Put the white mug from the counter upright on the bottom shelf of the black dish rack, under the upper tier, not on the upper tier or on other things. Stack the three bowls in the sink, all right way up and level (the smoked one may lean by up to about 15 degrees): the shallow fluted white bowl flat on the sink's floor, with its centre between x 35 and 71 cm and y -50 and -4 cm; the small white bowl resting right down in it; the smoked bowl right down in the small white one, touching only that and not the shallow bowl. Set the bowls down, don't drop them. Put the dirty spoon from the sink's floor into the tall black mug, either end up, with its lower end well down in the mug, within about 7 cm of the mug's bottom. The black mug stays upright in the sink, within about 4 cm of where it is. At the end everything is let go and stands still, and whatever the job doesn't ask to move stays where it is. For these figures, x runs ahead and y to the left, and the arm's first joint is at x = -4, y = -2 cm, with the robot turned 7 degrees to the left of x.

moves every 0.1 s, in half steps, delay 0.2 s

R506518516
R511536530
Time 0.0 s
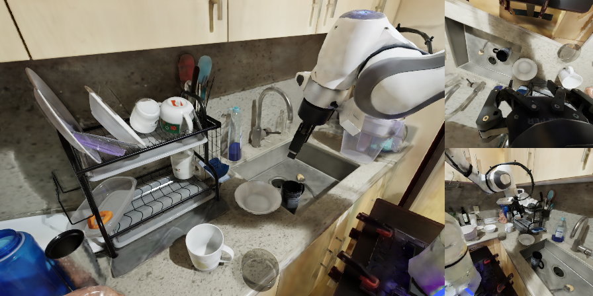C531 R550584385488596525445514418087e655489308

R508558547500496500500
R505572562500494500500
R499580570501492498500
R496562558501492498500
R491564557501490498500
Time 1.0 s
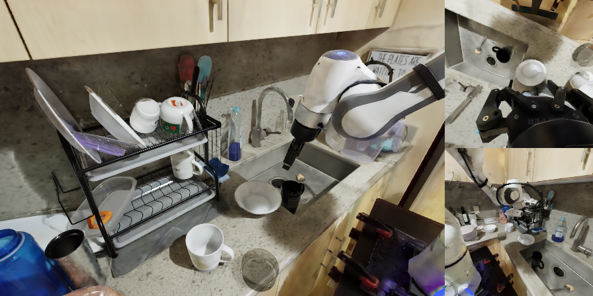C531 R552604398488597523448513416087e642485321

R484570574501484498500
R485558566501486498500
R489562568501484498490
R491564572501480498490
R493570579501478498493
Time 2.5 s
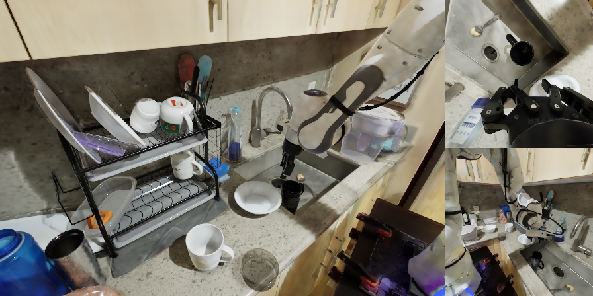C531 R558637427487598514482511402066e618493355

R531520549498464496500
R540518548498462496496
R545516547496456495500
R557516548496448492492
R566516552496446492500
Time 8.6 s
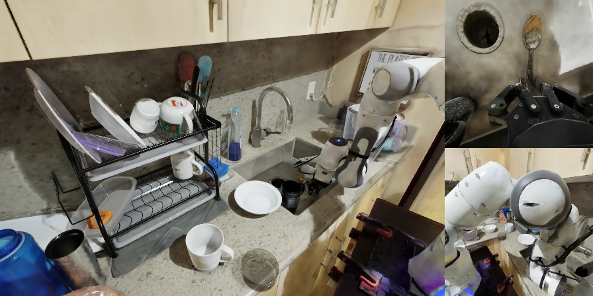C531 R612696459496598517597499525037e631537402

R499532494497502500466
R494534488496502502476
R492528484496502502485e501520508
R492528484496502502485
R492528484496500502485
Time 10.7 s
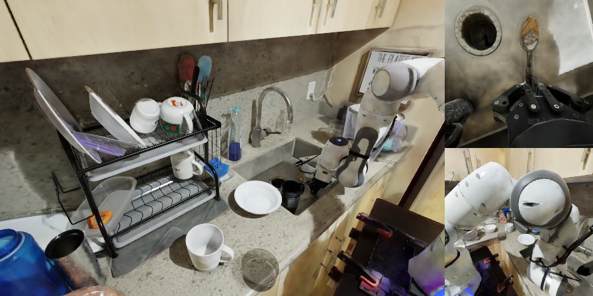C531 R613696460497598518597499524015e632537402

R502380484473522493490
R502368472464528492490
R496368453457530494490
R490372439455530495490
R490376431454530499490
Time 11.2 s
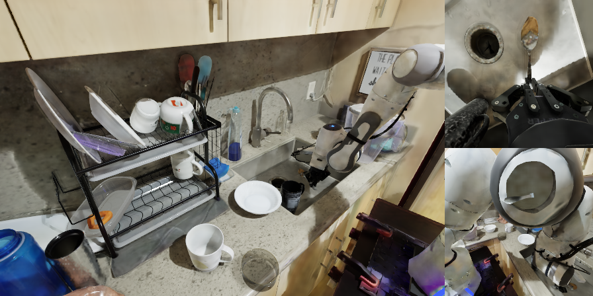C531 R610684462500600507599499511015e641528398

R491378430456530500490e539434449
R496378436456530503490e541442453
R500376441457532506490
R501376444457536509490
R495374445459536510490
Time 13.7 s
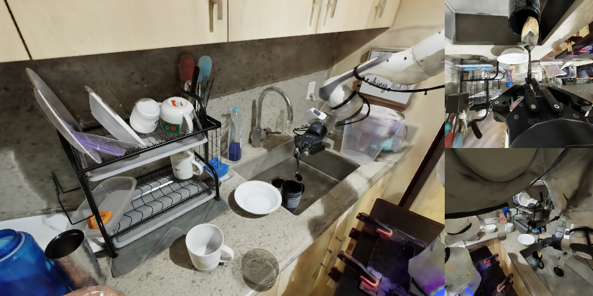C531 R570620427434538435568494427015e659518389

R490540493502502514490
R495544494504498512490
R495556494505496511490
R496566495506494509490
R497554498507494510490
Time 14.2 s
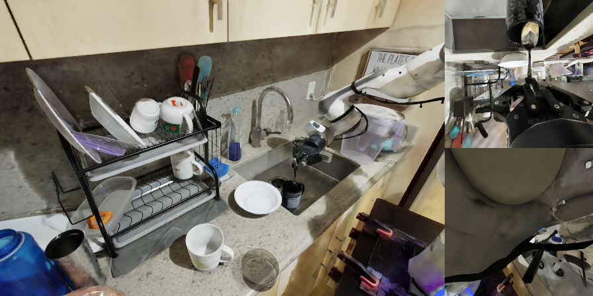C531 R569630426430533437565493424015e662526393

R496550499507494510490
R496542502507494510490
R498538503509494509490
R498530503509494509490
R498520503509494509490
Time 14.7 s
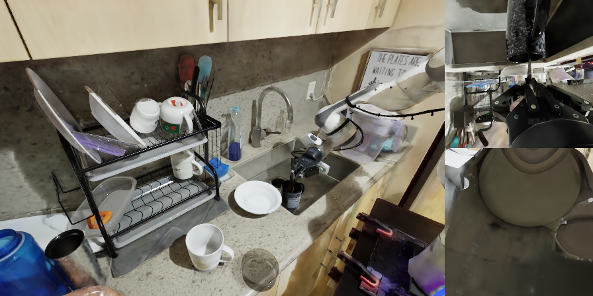C531 R569645425430533437565493424015e662536398

R498510503507492510490
R499504504509492509490
R499500504509494509490
R500498503507494507490
R500496503507494507490
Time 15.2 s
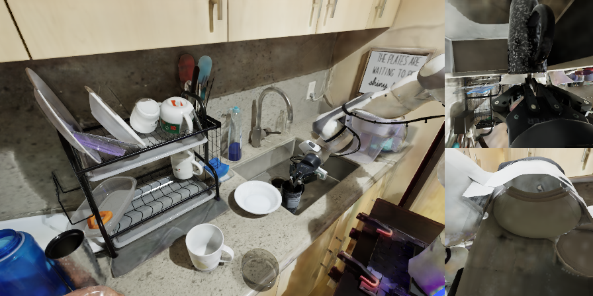C531 R568653425430533437565493424015e661542400

R499496502509494509490
R499492502509494509490
R499486502509492509490
R499480502509492509490
R500478503509492509490
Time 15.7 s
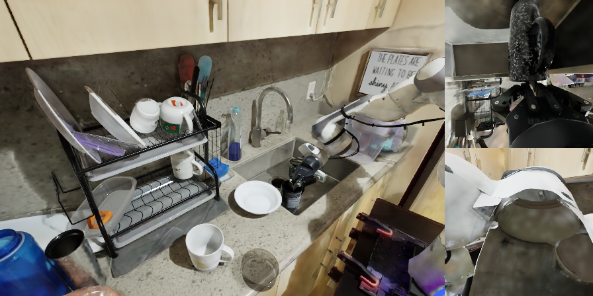C531 R568656425430533437565492424015e661544401

R502476501507494510490
R502476501507494510490
R501476498504494508490
R502476497503496507490
R502478497
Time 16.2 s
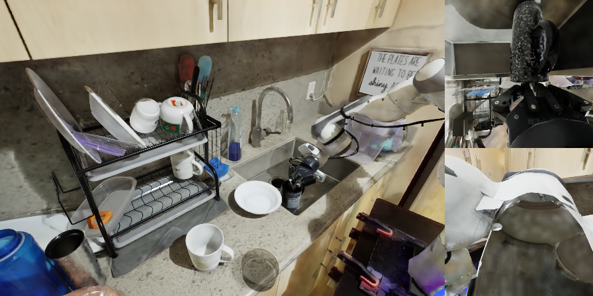C531 R568656426430533437566496425015e661544402

R501482498
R501488498
R500492497
R500496497
R499498494
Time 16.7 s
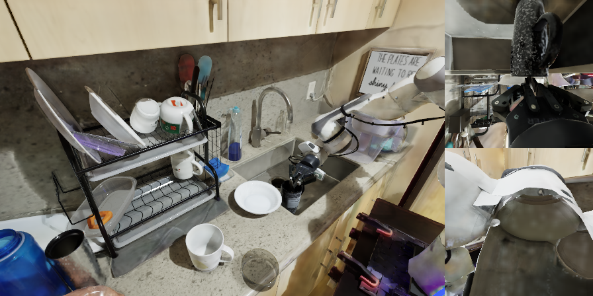C531 R568654426431532436568498426015e660543401

R499500494
hold
hold
hold
hold
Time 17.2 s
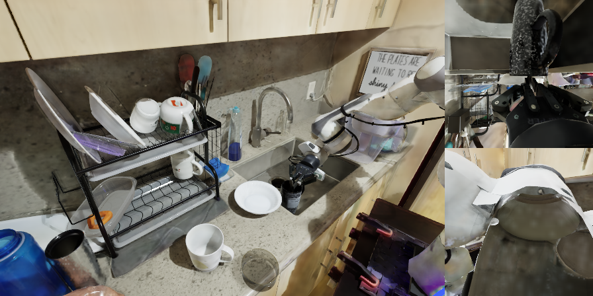C531 R568653425430531435568498426015e661543401

hold
hold
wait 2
R498502503501500498516
R498502503501500498516
R497502500501500498516
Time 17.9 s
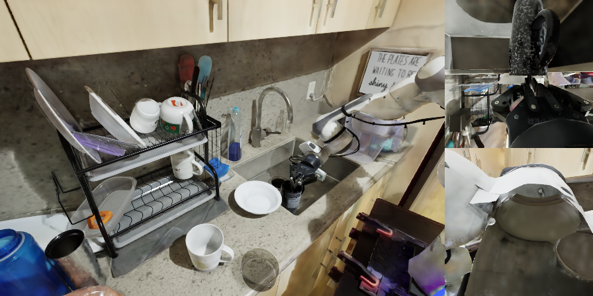C531 R569653425430531436567498426015e661543401

R497502500501500498508
hold
hold
hold
hold
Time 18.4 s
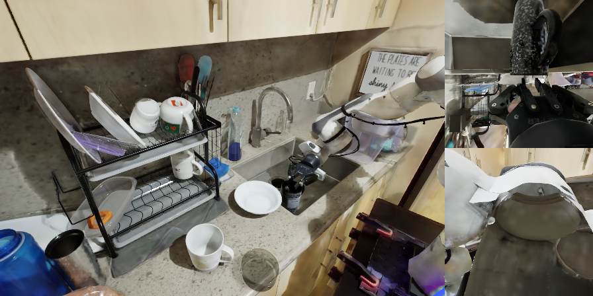C531 R568653425430532436567498426031e661542401

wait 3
R510484510
R521466519
R529434525
R535408527
R528408522499512492500
R524420515500524483500
R516440502500534476500
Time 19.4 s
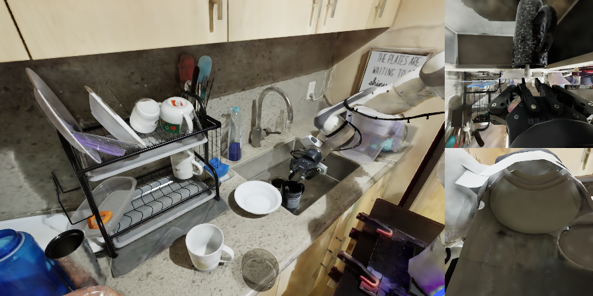C531 R571645430430534438566499425031e661536398

R513458492502538470500
R509470484500542466500
R507476483499542463500
R504482481497542463500
R503484482495542462500
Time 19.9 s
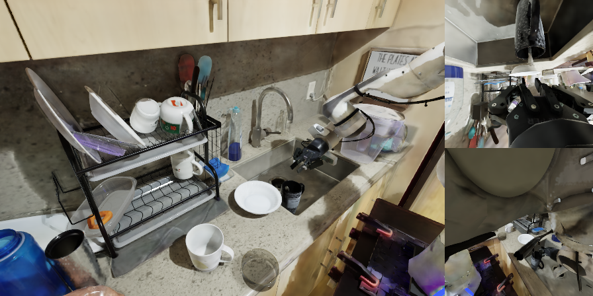C531 R571637432424545454548492413031e661521390

R500488483492542463500
R498488482491544464500
R496490482488544465500
R494490481487544466500
R491488481483542468500
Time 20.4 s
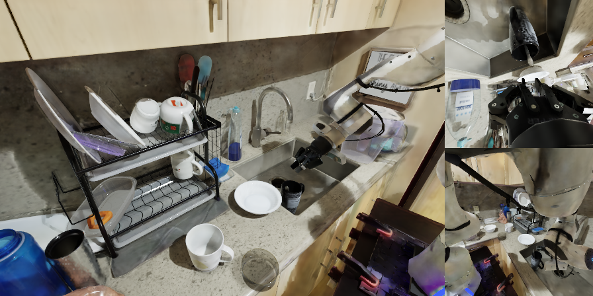C531 R570636431425561473520482404031e654506379

R488486482482542470500
R486484482479542471500
R484484481478544472500
R482482477477544474500
R480482476476544475500
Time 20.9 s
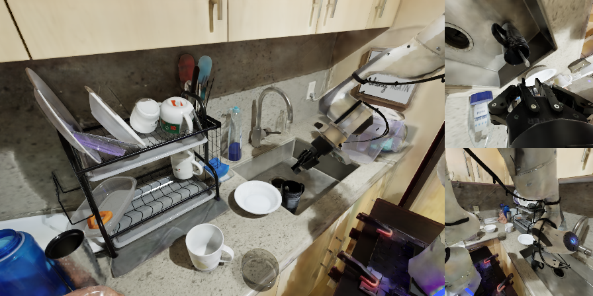C531 R569635427434574487486470406031e645497369

R481480474473544479500
R481480472472544480500
R481480472470544484500
R480480469469544485500
R479484468468544487500
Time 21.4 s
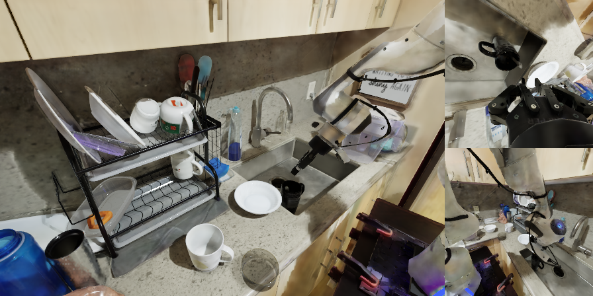C531 R567634422441580491460461417031e637493361

R474486467466546488500
R472492468467546491500
R469498468465544495500
R466508471465544497500
R464516475464544499500
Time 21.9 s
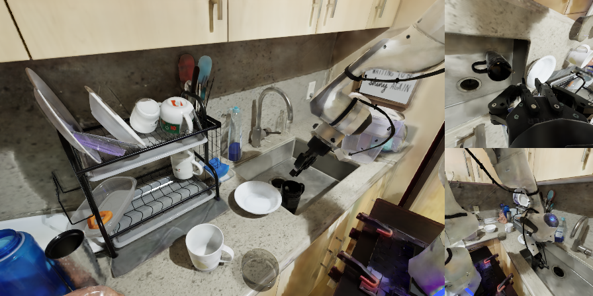C531 R564632416446583490434450443031e632490355

R468512482474532501500
R466518488477528505500
R466520493478524507500
R465522495478522507500
R462522495481520506500
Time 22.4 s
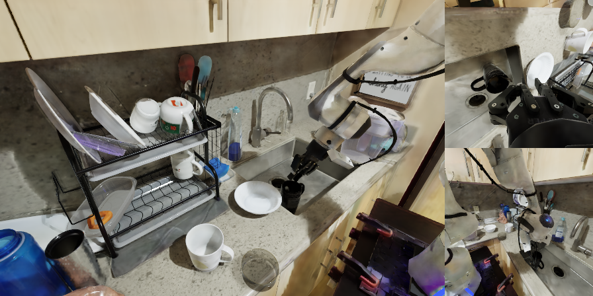C531 R562634412445583490424445466031e632491355

R464516499485516507500
R462514502485514507500
R460514504487514508500
R459514505486514510500
R460512508487512508500
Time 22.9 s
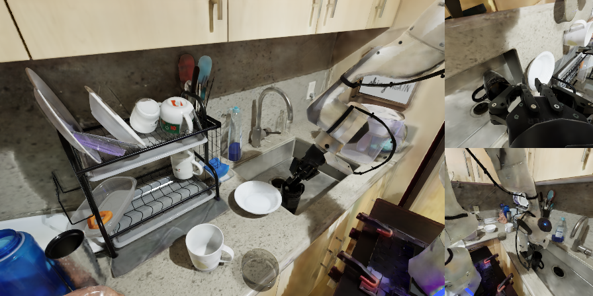C531 R562638410443582489422443476031e633492359

R461506509490508507500e503518537
R465502512493506507500e501516530
R466500513494504508500
R469498512495504507500
R470498511495504507500
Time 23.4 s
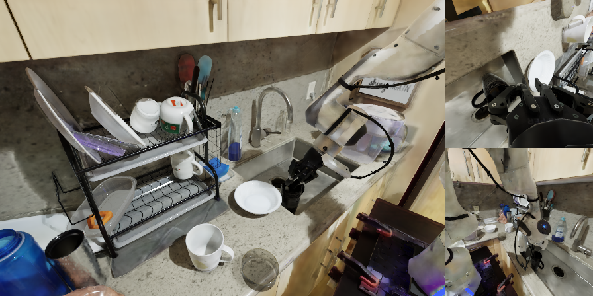C531 R560639410442581489421441482031e633494362

R474500509495502507500
R483502507495502504500
R490502503
hold
hold
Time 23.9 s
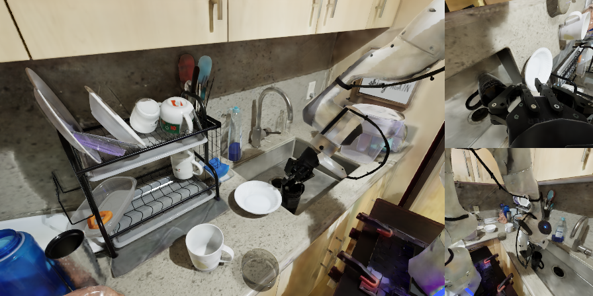C531 R557639411440579488423439484031e633495364

R502498497
R504498498
R504498498
R504498498
R504498498
R504498498
R504498498
R504498498
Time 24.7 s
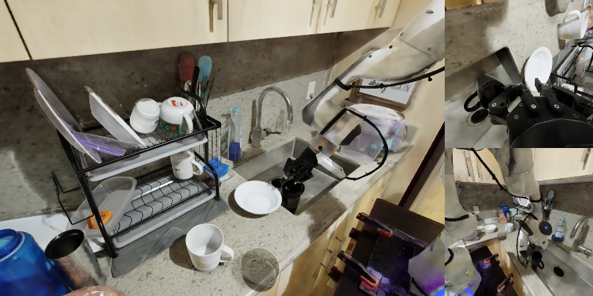C531 R556640411439579487423438485031e634495366

R504496498
R504498498
R502498497
R502500497
R502500494
R502500494
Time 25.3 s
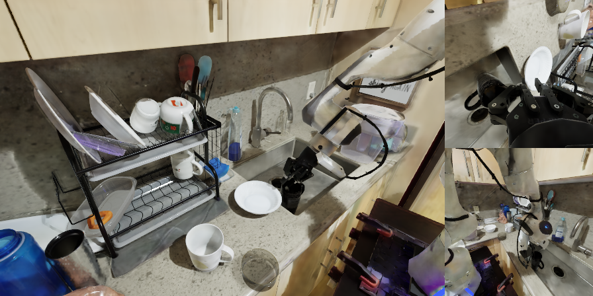C531 R556639412440579488423439485031e633495365

R501500496
hold
hold
hold
R491514496
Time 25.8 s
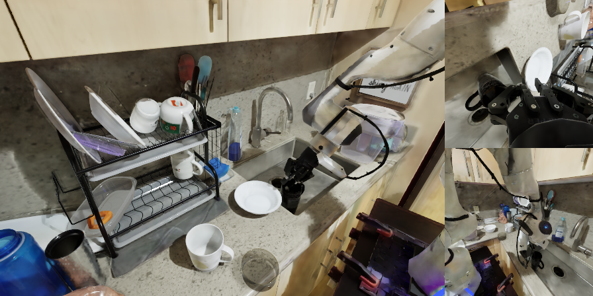C531 R556639411440579487423439484031e633495366

R483530493
R471546492
R463562493
R458566500
R454564506
R462554512504504505500
R470546515504504505500
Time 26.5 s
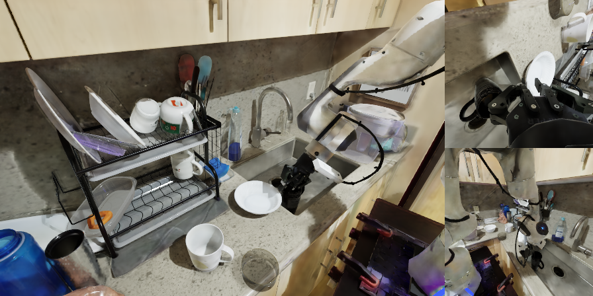C531 R553645407442580486422440484031e633498370

R478534517504504505500
R483524517
R487518518503504502469
R490514517503504502469
R491514516503502502472
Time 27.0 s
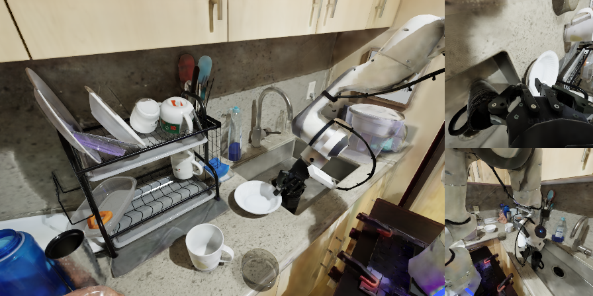C531 R550650407440579486423439484029e633504378

R492514514503502502483
R493514510503502502490
R498514506503502500491
R499514504501500498491
R503512502
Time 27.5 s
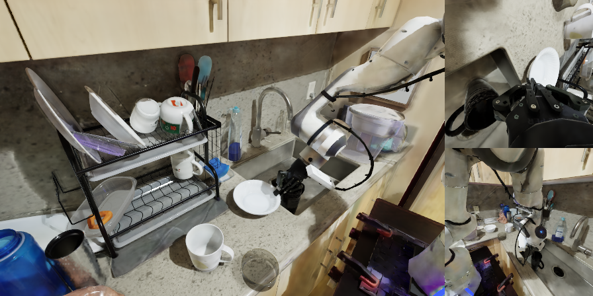C531 R548650409439578487423437485009e633505379

R503512502
R504512501
R504512501
R504488501
R504464501
R510428514
R513392526
R526390546
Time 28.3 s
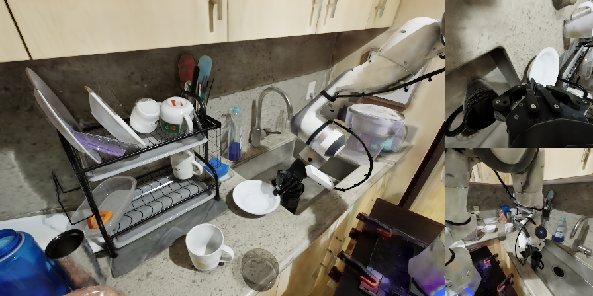C531 R548649409438578487424437485009e633504378

R543404560501500496493
R556426567499500494495
R547450551496500495495
R542464555494498498495
R538472561494498498495
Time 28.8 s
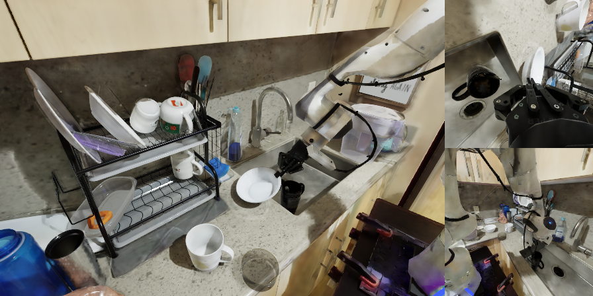C531 R551635421439579490423438483005e633496367

R538476571493498500495
R530480561493498500495
R531488564492498501495
R530496568492498501495
R533500578492498501495
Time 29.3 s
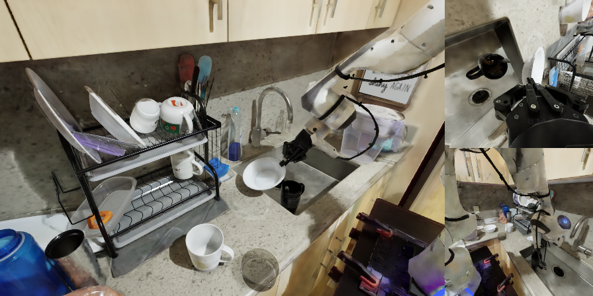C531 R558632434440580491422440483005e635497369

R525500565492498501495
R524508566492498501495
R526514567492498501495
R528520574492498501495
R523516561492498501495
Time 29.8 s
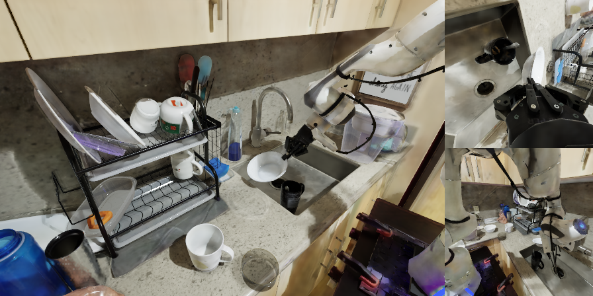C531 R563633447440580491422439483005e638502376

R520530558492498501495
R517542556492498501495
R514554559493498500495e501560557
R511544547493498500495e496552547
R505554538493496500495
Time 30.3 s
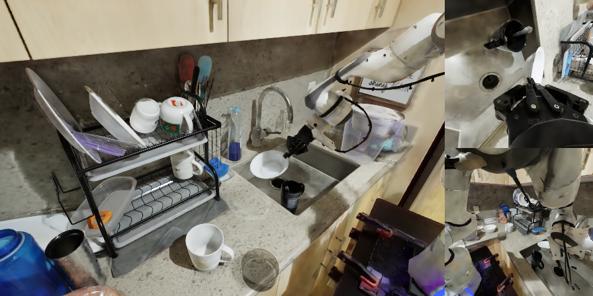C531 R569641460439579491423439483005e641511385

R502562528493494500495
R501572526494494501495
R501560520494494501495
R500566514
R497572510
